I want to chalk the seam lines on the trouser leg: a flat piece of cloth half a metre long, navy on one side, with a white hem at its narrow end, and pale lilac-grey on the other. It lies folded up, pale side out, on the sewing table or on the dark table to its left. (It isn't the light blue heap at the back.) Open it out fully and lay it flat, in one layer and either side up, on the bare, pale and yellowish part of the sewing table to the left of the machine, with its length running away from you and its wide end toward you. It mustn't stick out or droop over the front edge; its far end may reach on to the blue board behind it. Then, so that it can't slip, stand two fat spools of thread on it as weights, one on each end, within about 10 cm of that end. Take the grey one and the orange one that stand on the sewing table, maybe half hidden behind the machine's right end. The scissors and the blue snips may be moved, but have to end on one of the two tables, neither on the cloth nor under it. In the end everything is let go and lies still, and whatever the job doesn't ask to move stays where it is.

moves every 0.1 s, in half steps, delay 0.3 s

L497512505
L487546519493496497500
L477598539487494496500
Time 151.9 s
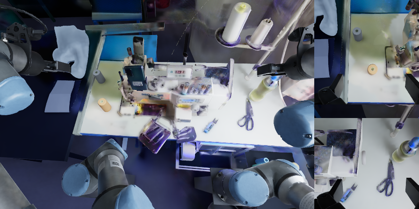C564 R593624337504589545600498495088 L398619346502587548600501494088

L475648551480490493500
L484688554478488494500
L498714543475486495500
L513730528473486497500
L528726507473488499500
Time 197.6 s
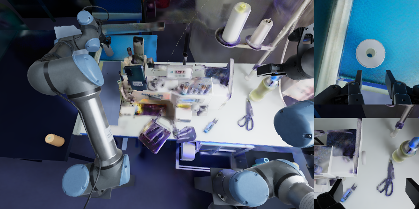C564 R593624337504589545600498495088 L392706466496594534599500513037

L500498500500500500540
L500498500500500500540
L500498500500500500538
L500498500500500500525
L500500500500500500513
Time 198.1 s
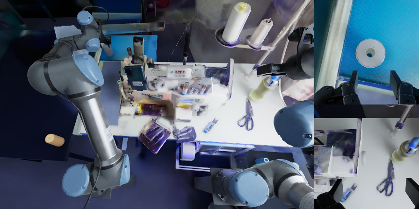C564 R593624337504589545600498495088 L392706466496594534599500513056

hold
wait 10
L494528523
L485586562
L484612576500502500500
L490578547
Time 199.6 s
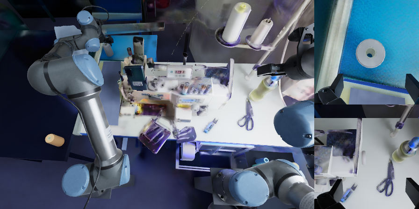C564 R593624337504589545600498495088 L392706467496594534599500513088

L498526513
hold
hold
hold
L500502500500500500460
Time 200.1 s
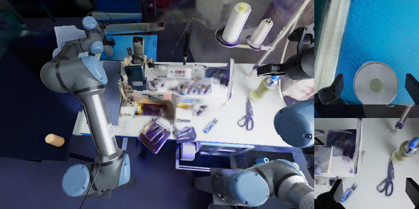C564 R593624337504589545600498495088 L390720476496594534599500512088

L500500500500500500460
L500500500500500500460
L500502500500500500465
L500502500500500500481
L500500500500500500486
L500500500500500500486
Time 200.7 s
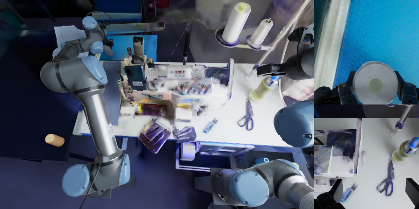C564 R593624337504589545600498495088 L390720476496594534599500512054

L500500498500500500486
hold
hold
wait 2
L503466483
L506430466
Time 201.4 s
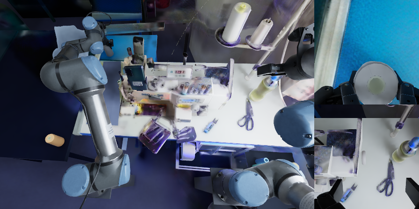C564 R593624337504589545600498495088 L390720476496594534599500512051

L513412437
L517420417
L513454439
L503476475
L496494503
L498498502
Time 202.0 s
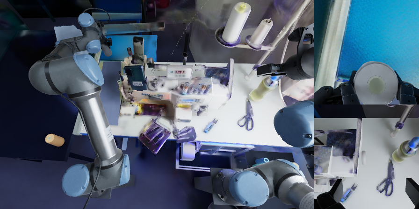C564 R593624337504589545600498495088 L393708465496594534599500512051

hold
hold
hold
hold
L502506487
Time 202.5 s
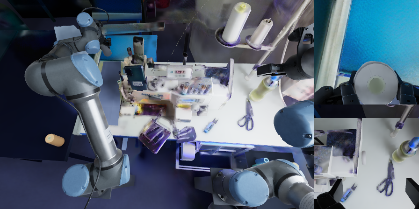C564 R593624337504589545600498495088 L393706463496594534599500512051

L508522456
L518540411
L525546381
L524544379
L518530409
L508512456
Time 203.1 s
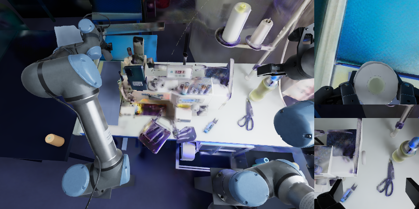C564 R593624337504589545600498495088 L395711453496594534599500512051

L502500487
hold
hold
hold
hold
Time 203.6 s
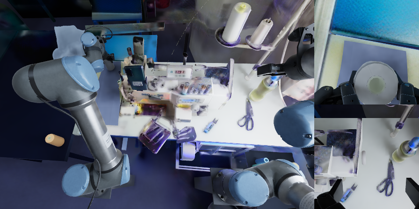C564 R593624337504589545600498495088 L398716439496594534599500512051

L500502500
L500504500
L500506500
L500508500
L500510498
L500510498
L500510498
L500510500
L500510500
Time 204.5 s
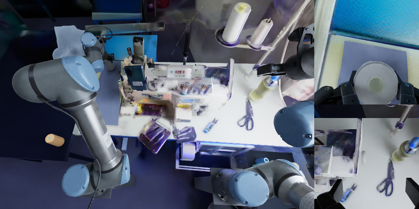C564 R593624337504589545600498495088 L398716439496594534599500512051

L500508500
L500508500
L500510500
L500510500
L500500500
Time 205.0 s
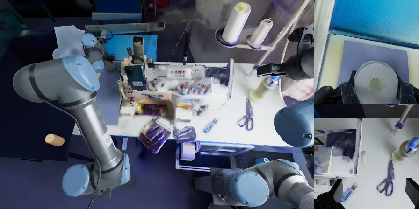C564 R593624337504589545600498495088 L398717439496594535599500512051

L500500500
hold
hold
hold
L500502500500500500537
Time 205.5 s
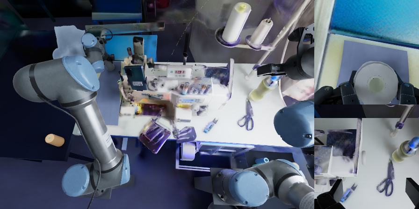C564 R593624337504589545600498495088 L398718439496594534599500512051

L500502500500500500537
L500502500500500500537
L500502500500500500527
L500502500500500500515
hold
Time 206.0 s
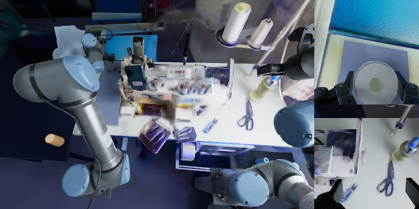C564 R593624337504589545600498495088 L398718439496594534599500512067

hold
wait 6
L500456498
L500414498
L490390479
L481400463500496500500
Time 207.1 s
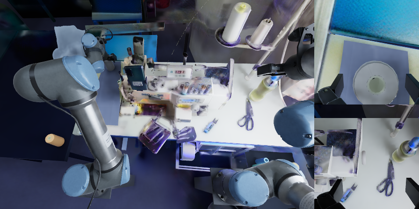C564 R593624337504589545600498495088 L398718439496594534599500512088

L469418433498494500500
L464426419498492498500
L460434406498492498500
L460434408498490498500
L460434408498492498500
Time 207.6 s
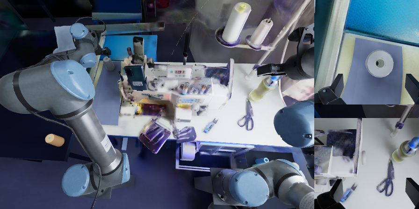C564 R593624337504589545600498495088 L394698431495594533599500514088

L458434408498492498500
L475458442
L489480476
hold
hold
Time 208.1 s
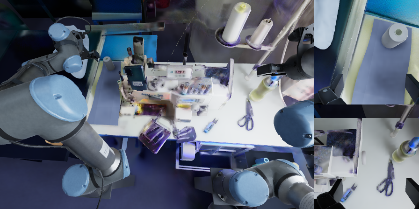C564 R593624337504589545600498495088 L385683411495595531598499521088

hold
L488498492498498502500
L455500468498496502500
L409504428496492503500
L368510384494490501500
L347514346492486501500
L341522312490484500500
L352528286490482500500
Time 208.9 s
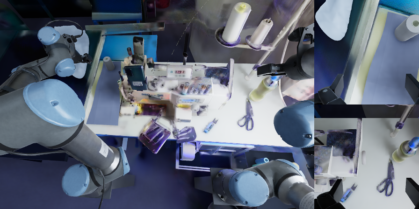C564 R593624337504589545600498495088 L374683401492595529597500524088

L371534270491482498500
L402540262491480498500
L432546269493480495500
L464550285493480495500
L488552309495482495500
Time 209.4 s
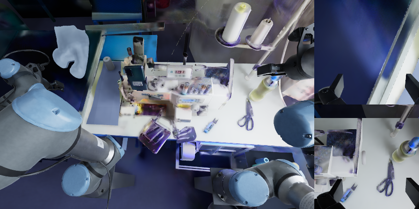C564 R593624337504589545600498495088 L341689356490597521593502537088

L507550340497484496500
L515544375499488496500
L518534411500490498500
L514522446500494498500
L508510476
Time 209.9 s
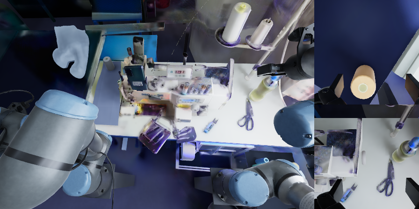C564 R593624337504589545600498495088 L335700311490598515587501550088

L501502494
hold
hold
hold
L496512501
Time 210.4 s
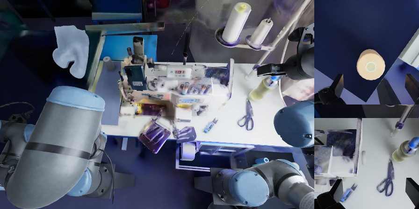C564 R593624337504589545600498495088 L337704302491598515585500553088

L491540504
L487574507
L490594510
L498590509
L501564506
L502530502
L500508500
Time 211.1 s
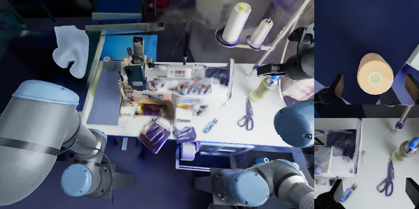C564 R593624337504589545600498495088 L335716303491598515585500553088

hold
hold
hold
L500500500500500500460
L500500500500500500460
L500500500500500500460
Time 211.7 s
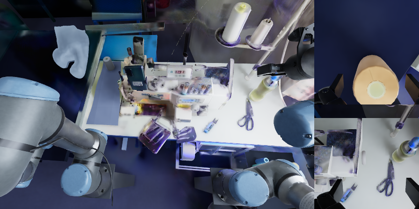C564 R593624337504589545600498495088 L335722303491598515585500553088

L500500500500500500465
L500500500500500500481
L500500500500500500484
L500500500500500500484
L500500500500500500484
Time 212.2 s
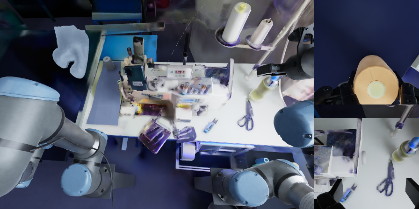C564 R593624337504589545600498495088 L335722303491598515585500553053

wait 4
L505466507
L510432512498502500490
L529416535498508502490
L544430551500514502490
L557442565500516500490
L557442565500516500490
L559442566500516500490
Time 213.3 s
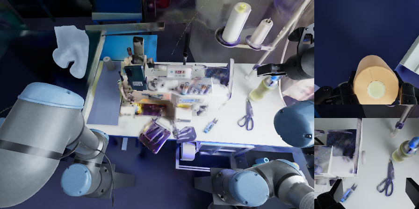C564 R593624337504589545600498495088 L339712307491599514586500550053

L559442566502518502490
L536462542500510502490
L514482520
L498498500
hold
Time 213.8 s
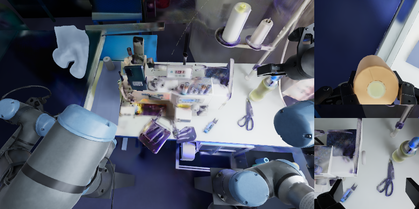C564 R593624337504589545600498495088 L352700321493598516592500539053

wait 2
L508504511500504500490
L535516532500512500490
L575536561500522500490
L616554578500528498490
L647564580500534498490
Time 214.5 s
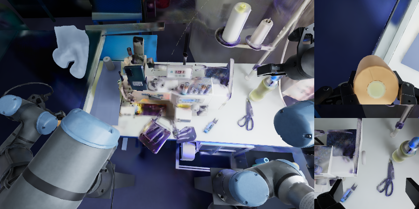C564 R593624337504589545600498495088 L354699324493599516593501537053

L664564569500536498490
L660558551500534500490
L636548531500528500490
L590532514500518500490
L542516504500508500490
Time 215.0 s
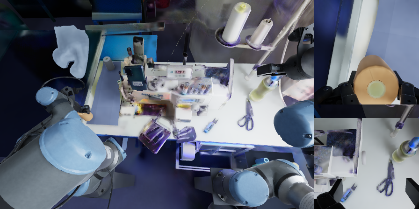C564 R593624337504589545600498495088 L382711340497598517599500513052

L510504500
hold
hold
hold
L502504498
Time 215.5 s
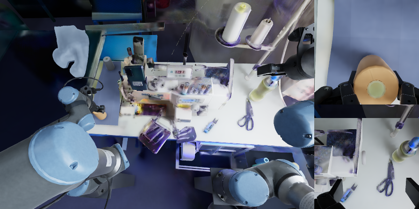C564 R593624337504589545600498495088 L397716343499598518600500503052

L502504498
L500506498
L500506500
L500506500
L500506500
L500506500
L500506500
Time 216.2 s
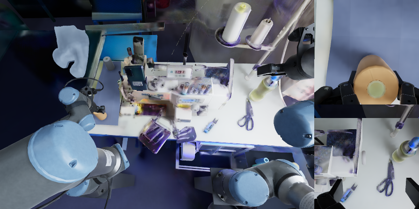C564 R593624337504589545600498495088 L397717343499598517600500503052

L500506500
L500506500
L500506500
L500500500
L500500500
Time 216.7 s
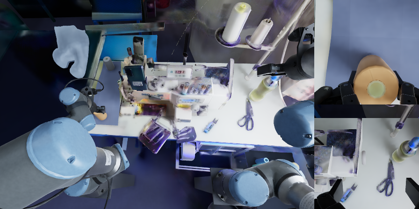C564 R593624337504589545600498495088 L397718343499598518600500503052

L500498500
hold
hold
L500500500500500500536
L500500500500500500536
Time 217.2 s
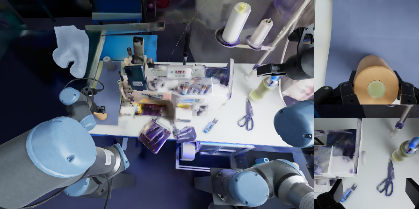C564 R593624337504589545600498495088 L397718343499598517600500503052

L500500500500500500536
L500500500500500500527
L500500500500500500514
hold
hold
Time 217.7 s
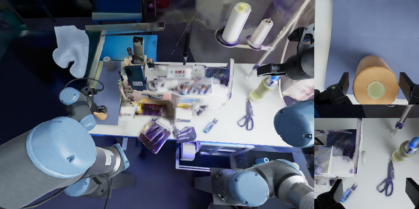C564 R593624337504589545600498495088 L397718343499598517600500503080

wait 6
L500456492
L501412486
L496378491504500501500
L494382499508502500500
L488382514512502500500
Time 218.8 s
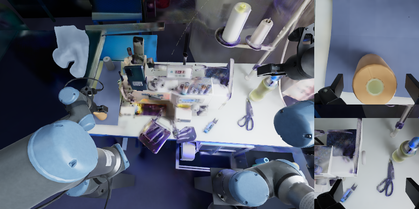C564 R593624337504589545600498495088 L397714342499599517600500503088

L488382523516502499500
L485382529516502501500
L487384529518502501500
L485384529516502501500
L487384529516502499500
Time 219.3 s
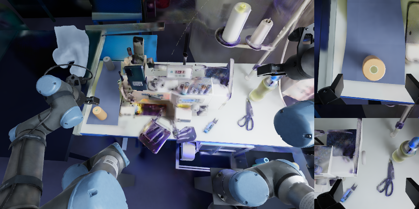C564 R593624337504589545600498495088 L396687344499597525600500502088

L485382529516502501500
L487382529518502501500
L491426518512502500500
L495468507
hold
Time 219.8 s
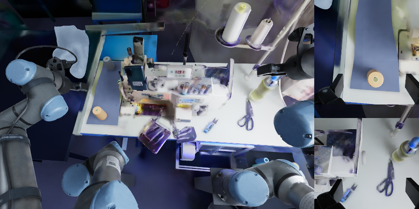C564 R593624337504589545600498495088 L393660350500593538600500500088

hold
hold
hold
hold
hold
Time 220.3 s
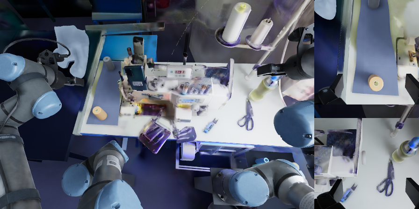C564 R593624337504589545600498495088 L392653352500591541600500500088

hold
hold
hold
hold
hold
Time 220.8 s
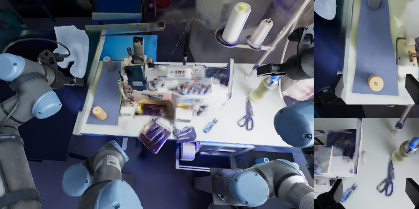C564 R593624337504589545600498495088 L392653352500591541600500500088

hold
hold
hold
hold
hold
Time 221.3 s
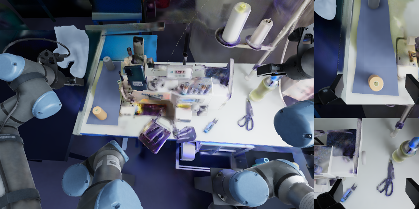C564 R593624337504589545600498495088 L392653352500591541600500500088

done
